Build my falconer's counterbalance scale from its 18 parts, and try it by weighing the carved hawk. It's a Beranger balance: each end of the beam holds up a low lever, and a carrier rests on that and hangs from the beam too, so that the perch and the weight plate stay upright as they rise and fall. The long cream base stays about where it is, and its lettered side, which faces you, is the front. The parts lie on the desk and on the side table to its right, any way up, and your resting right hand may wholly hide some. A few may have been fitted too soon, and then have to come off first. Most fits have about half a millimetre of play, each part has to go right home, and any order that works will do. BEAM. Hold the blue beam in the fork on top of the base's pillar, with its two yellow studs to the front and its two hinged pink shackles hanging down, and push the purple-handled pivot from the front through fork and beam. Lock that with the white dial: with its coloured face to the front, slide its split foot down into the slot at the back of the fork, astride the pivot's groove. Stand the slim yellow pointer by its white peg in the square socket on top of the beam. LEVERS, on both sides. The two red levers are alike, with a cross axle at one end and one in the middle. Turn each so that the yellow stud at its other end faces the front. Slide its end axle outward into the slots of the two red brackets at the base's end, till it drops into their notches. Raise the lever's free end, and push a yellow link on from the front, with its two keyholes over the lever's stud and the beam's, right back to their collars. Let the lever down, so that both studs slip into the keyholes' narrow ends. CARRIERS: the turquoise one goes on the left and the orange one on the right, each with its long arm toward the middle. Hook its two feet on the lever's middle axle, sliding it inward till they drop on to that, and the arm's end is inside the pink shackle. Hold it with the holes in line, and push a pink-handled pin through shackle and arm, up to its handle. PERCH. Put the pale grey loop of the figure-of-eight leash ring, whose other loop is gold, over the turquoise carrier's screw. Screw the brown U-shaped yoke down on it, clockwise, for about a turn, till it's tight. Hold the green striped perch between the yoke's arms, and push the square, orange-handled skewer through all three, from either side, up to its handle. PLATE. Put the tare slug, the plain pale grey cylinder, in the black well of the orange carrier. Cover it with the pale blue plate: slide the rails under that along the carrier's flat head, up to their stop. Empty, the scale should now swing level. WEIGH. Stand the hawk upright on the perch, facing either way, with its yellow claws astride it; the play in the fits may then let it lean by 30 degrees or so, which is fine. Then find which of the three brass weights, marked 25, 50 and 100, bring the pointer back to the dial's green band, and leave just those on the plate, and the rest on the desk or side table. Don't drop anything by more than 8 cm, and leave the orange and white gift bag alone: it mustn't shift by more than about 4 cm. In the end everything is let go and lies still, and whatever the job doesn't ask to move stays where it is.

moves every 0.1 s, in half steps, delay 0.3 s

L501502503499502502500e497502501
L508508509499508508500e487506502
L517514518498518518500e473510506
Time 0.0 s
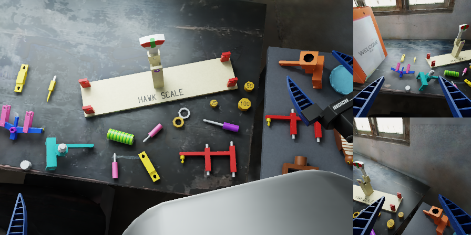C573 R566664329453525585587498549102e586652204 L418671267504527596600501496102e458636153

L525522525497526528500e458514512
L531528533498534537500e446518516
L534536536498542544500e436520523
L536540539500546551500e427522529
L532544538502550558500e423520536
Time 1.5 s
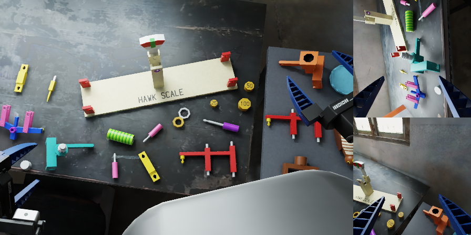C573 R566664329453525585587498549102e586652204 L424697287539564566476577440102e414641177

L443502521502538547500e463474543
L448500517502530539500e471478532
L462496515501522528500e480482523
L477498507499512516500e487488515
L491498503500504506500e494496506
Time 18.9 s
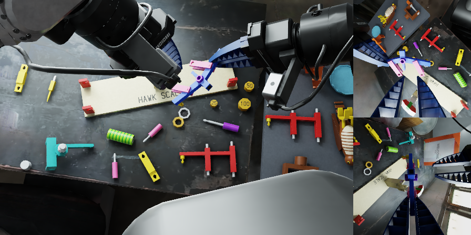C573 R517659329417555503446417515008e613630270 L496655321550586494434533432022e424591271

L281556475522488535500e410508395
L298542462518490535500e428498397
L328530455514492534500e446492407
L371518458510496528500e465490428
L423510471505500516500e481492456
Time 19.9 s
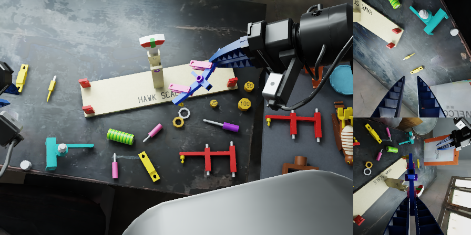C573 R517659329417555503446417515008e613630270 L420672315510596525430524432022e392593236

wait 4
R496510494489504503493e497502501
R486536479459512510493e492512499
R477572461425522516493e484522499
R470602448398530517493e475532498
R472618443384536515493e472536497
R479622443382538508493e472536495
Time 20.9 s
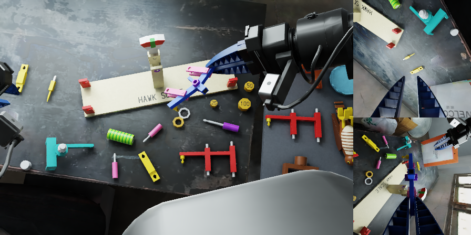C573 R516661327415553500449418528008e612631270 L420673315509596525430524432022e392593236

R488616448392536501493e474532496
R493596458416530498493e478524495
R499564472448518498493e486516498
R500530487479506500493e492508499
R501508498
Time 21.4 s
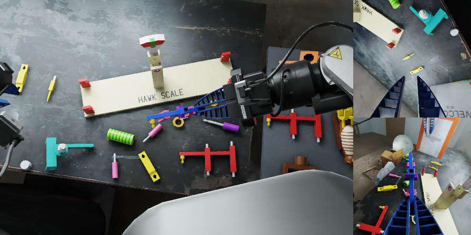C573 R510690312406532486481487597008e606639269 L420673315509596525430524432022e392593236

hold
hold
hold
hold
hold
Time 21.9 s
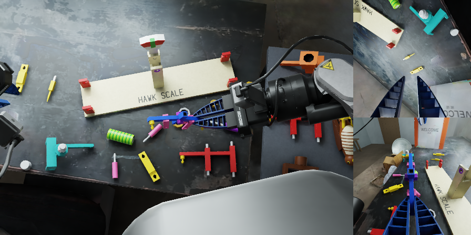C573 R510696310406530486486503599008e604641269 L420673315509596525430524432022e392593237

hold
L504500501498498499500e501500503
L514502502499496497500e504502508
L529502507498492493500e506502515
L544504508497488491500e510504522
L557504512495486488500e514506530
L568504511494484487500e516506535
L579504511492480487500e521504540
L585504509490478486500e526502544
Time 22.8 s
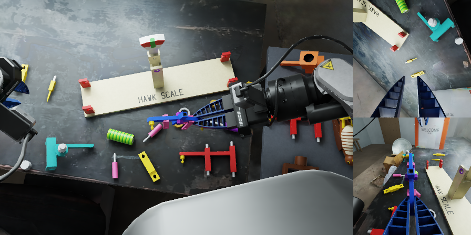C573 R510695310406530486486502599008e604641269 L426673316512597523437525426022e394594240

L589504506488478486500e529502547
L591502504485476487500e533500548
L592502501485474489500e536498550
L594500495486476491500e539496548
L591502492485476493500e541494547
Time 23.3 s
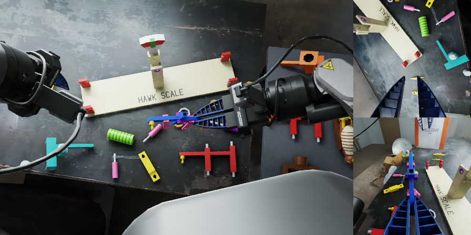C573 R510695310406530486486502599008e604641269 L444675318520596518455525414022e399595249

L588502487483474494500e546492546
L583502485484474499500e547490545
L575502484485476501500e548488541
L569502482487478502500e545488536
L559502481489478503500e543488531
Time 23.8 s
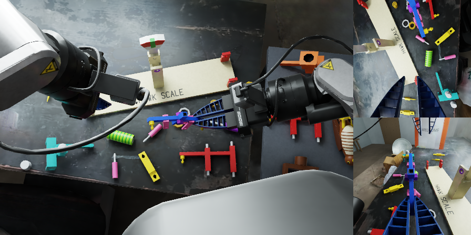C573 R510695310406530486486502599008e604641269 L469676315524597509483513402022e410594262

L552504481489480503500e540488526
L544504481491482503500e539488523
L537502485492484504500e534488519
L527502488494488504500e529490516
L520502492496492505500e522494511
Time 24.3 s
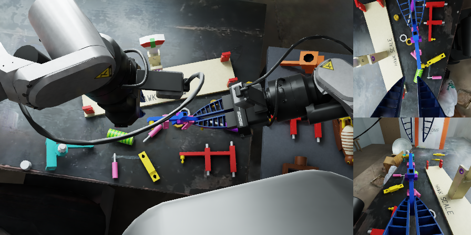C573 R510695310406530486486502599008e604641269 L485677310521598502505501400022e420591270

L512500495499494504500e513496506
L504500499e506498502
hold
hold
hold
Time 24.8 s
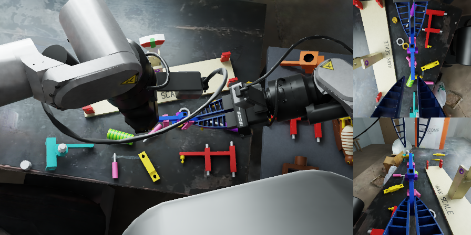C573 R510695310406530486486502599008e604641269 L490677308518598500514497401022e426590273

hold
L503506499
L505514497
L506518496
L501512496
L501510496
L503512499
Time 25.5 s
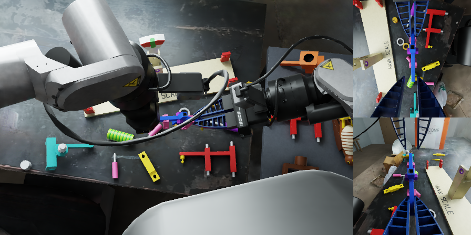C573 R510695310406530486486502599008e604641269 L490679308518598500514498401022e427590273

L503514497
L503514497
L501510498
L501510498
L503510499
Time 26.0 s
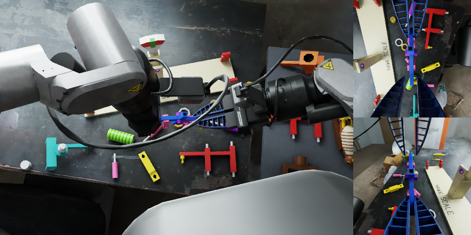C573 R510695310406530486486502599008e604641269 L491681307518598500514498401022e427592273

L503510499
L502510501
L502510501
L500508500
L500508500
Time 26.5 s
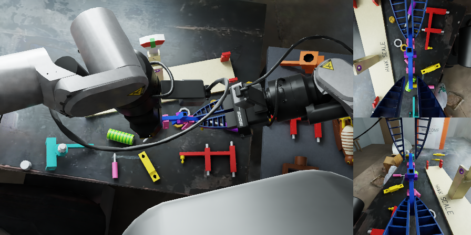C573 R510695310406530486486502599008e604641269 L491683307518598500514498401022e427593274

L500510500
L503510499
L502508501
L502506501
L500506500
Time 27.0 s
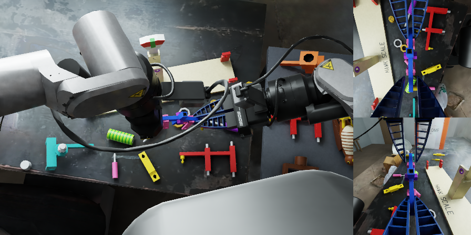C573 R510695310406530486486502599008e604641269 L492685307518598500514498401022e428594274

L501506498
hold
L500502500498500499478
L500500500498500499478
L500500500498498499489
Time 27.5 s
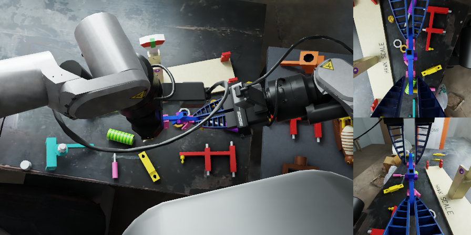C573 R510695310406530486486502599008e604641269 L492686307518598500514498401022e428594274

L500500500500500500493
L500500500500500500493
L500500500500500500493
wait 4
R500500500500500500514
R500500500500500500512
R500500500500500500509
hold
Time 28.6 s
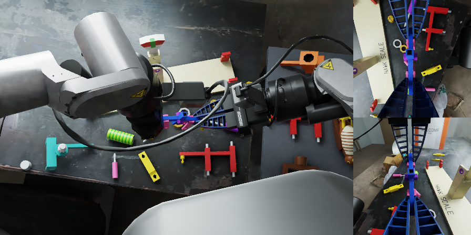C573 R510695310406530486486502599008e604641269 L492687307518598500514497401008e428595274

hold
hold
R510496501
R520494502
R534488507
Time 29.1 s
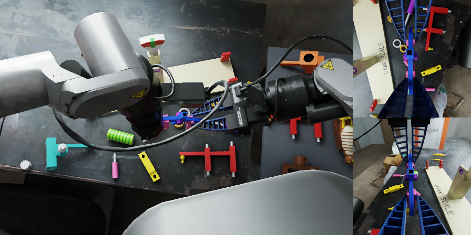C573 R509695310406530486486502599018e604641269 L492687307518598499514497401008e428595274

R540484507
R535474507
R528466505
R520458502
R516458501
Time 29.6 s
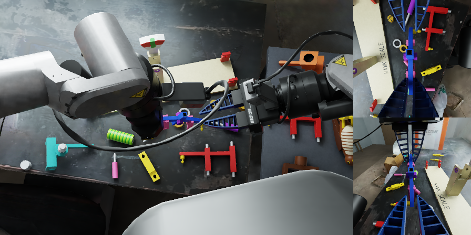C573 R515693310406530486486503599018e606639269 L492687307518598499514497401008e428595274

R510474503
R505492504
hold
hold
L499500502e498500499
